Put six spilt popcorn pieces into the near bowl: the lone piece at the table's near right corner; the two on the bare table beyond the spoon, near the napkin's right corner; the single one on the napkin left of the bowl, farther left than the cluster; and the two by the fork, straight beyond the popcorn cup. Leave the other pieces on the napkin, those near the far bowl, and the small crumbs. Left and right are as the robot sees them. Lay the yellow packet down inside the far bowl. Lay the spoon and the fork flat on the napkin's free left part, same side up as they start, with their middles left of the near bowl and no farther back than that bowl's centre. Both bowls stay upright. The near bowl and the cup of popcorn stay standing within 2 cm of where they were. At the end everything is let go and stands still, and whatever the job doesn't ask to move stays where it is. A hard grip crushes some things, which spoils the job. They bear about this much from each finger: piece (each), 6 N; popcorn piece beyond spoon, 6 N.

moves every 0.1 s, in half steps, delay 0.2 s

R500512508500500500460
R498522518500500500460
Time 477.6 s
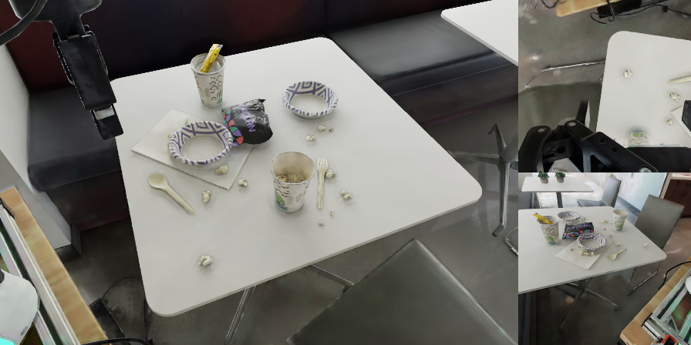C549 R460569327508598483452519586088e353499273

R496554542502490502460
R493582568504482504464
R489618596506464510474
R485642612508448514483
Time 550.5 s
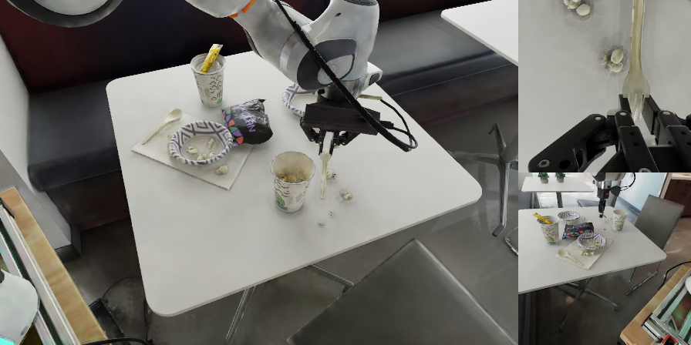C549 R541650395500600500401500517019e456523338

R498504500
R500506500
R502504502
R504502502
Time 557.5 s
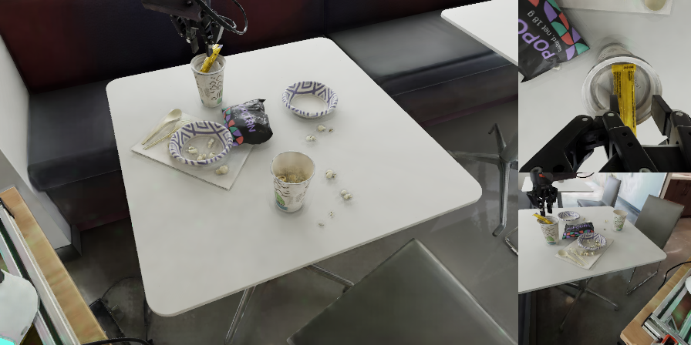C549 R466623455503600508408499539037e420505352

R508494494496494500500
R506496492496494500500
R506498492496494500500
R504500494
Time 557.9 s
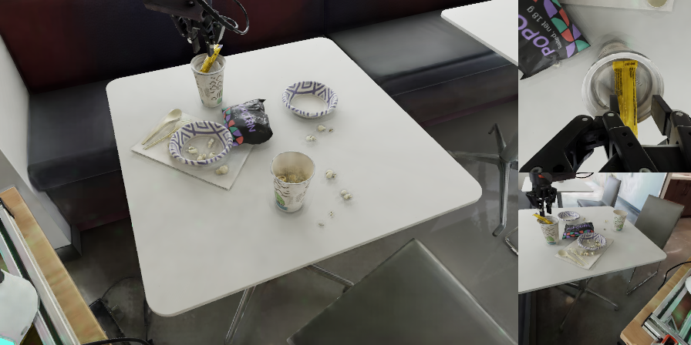C549 R467623456503600508408499539037e421506352

R500500496
hold
hold
hold
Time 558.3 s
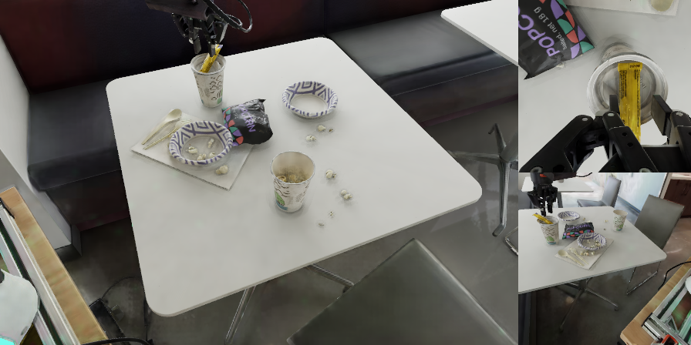C549 R468623455503600507407500537037e422506352

hold
R502504504
R504508508
R506516512500498500500
R506522514
R506532514
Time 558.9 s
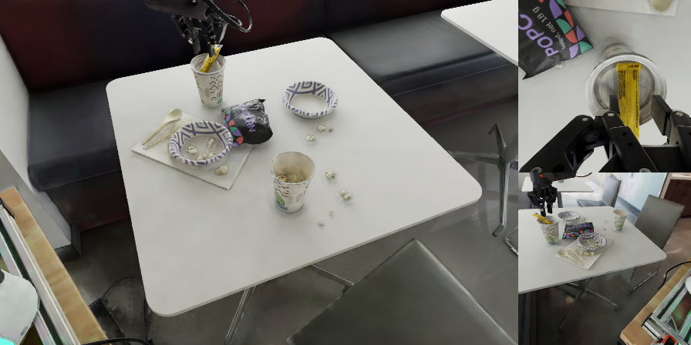C549 R468623455502600507407500536037e422506352

R506536514
R504536512
R504532512
R504526514
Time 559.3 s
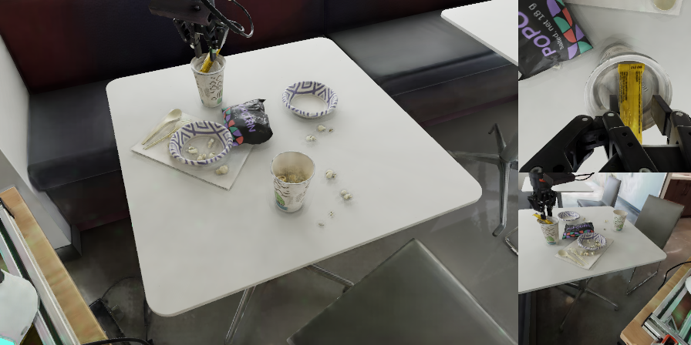C549 R468627456502600506407500536037e423509354

R506522514
R506516514
R506512514506498496500
R506508514506498496500
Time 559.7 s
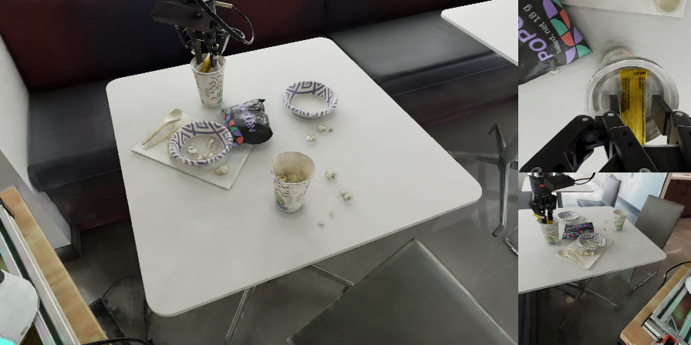C549 R468631456501600504407499536037e424511356

R504506514506498498500
R504504514506500498500
R504502512506500498500
R504502512506500498464
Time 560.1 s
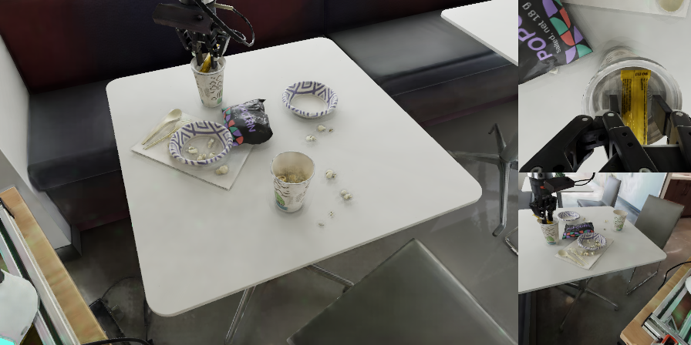C549 R468632456501600504406500535037e424512356

R504502512506500498464
R502502508504500498467
R502504506502500498475
R500504502502500500476
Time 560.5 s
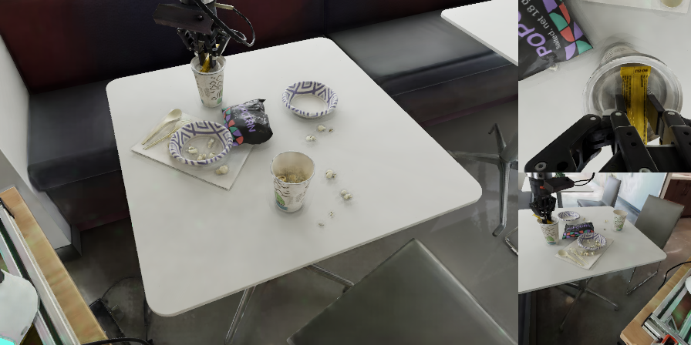C549 R468632457502600506406500535025e424512357

R500502500500500500476
hold
hold
hold
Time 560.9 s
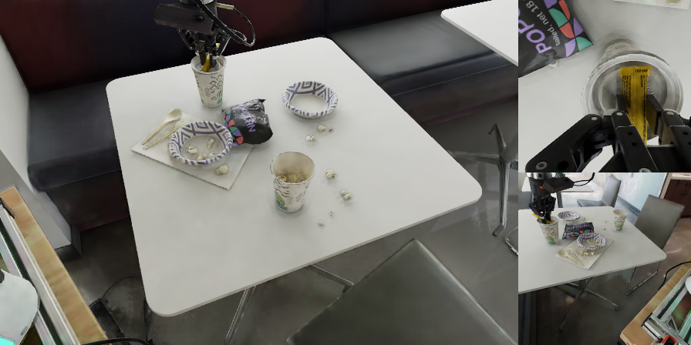C549 R469632458502600507406500535024e424512357

hold
R496492494
R494482492
R494466490
R494450490
R496442492
R494436490
R492444488
R492454484
R490464484
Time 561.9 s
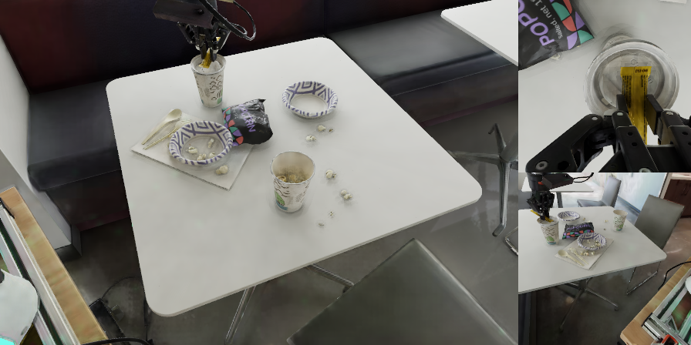C549 R469628459503600508406500535024e424511356

R490472482
R490474482
R490476482
R490476484
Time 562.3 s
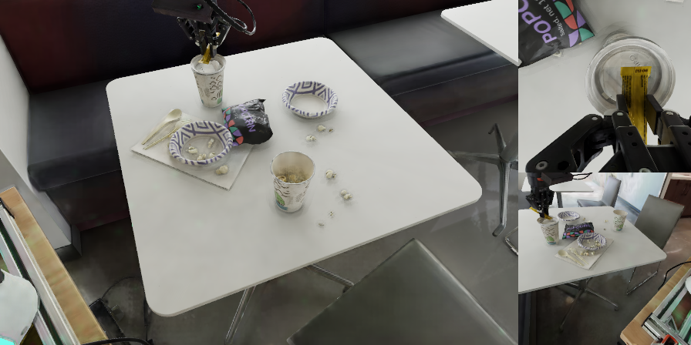C549 R469626459503600509406500535024e423510355

R490476484
R492476486
R494482490
R494492494
R496500496
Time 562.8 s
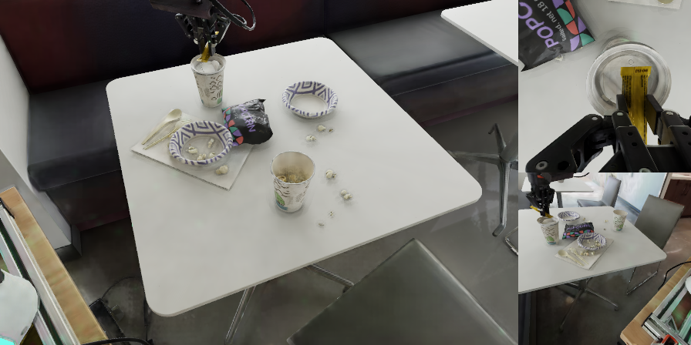C549 R469623458503600507406500535024e423508354

R496506498
R496508498
R498506500
R500504500
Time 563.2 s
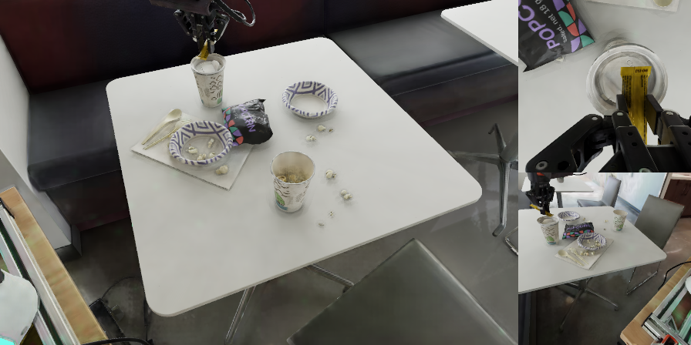C549 R468622457502600506406500535024e422508353

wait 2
R502500504
R502500504
R502500504
R516498500
R530496498
R572496493502496496490
R612496487500492492490
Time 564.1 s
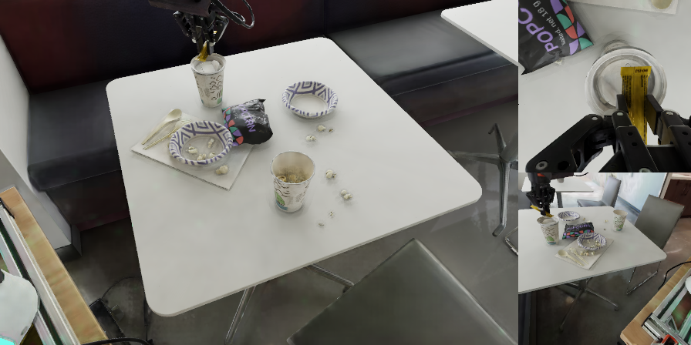C549 R468623457502600506406500535024e423508353

R658510484496482486490
R688526484492476482490
R702554484488468478490
R704576486484464476490
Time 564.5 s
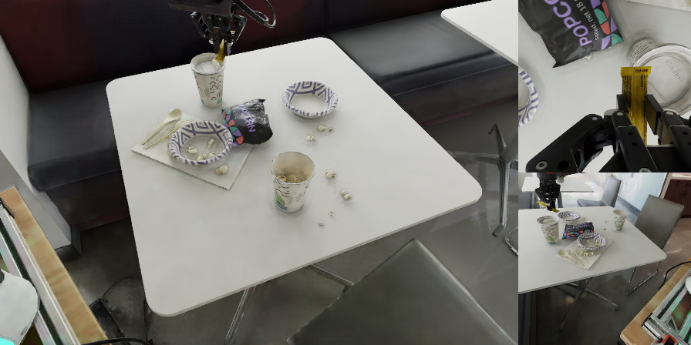C549 R482621453505600506405503530024e426509353

R696598490480462476490
R692610496480462476490
R668618502482468478490
R650620504484472480490
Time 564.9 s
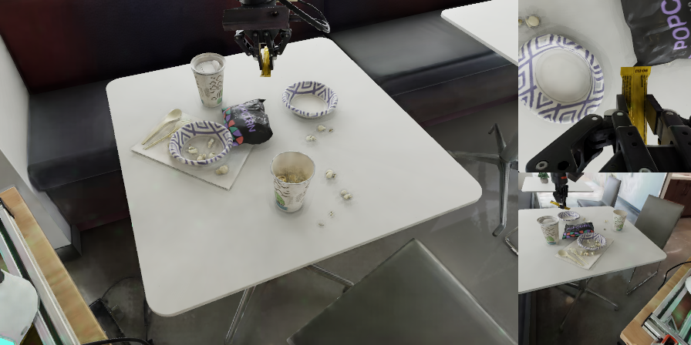C549 R510630447514599502402514512024e436520356

R618608509488480484490
R594594513492486488490
R568572515496492490490
R552554513496496492490
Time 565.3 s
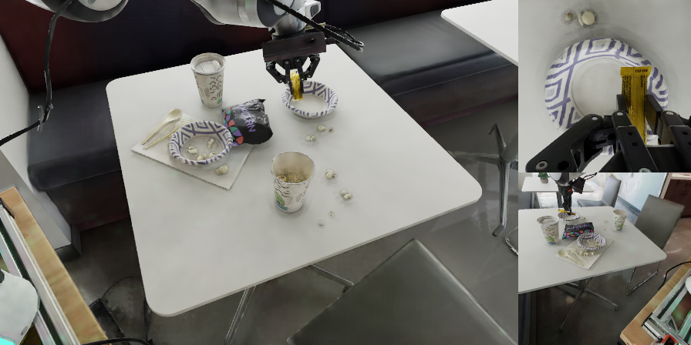C549 R528646445521598498402521499024e444537360

R538536510496498494490
R532524506496498494490
R526516502496500494490
R522514498496500496490
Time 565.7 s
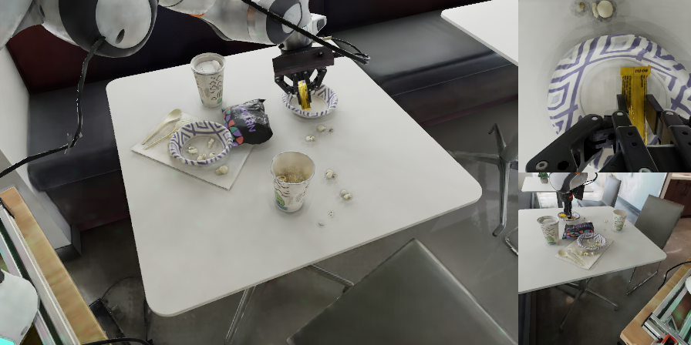C549 R533654447523597498403523496024e447548362

R520512496496500496490
R518512494494500496490
R516512494494500496490
R516512494494500496490
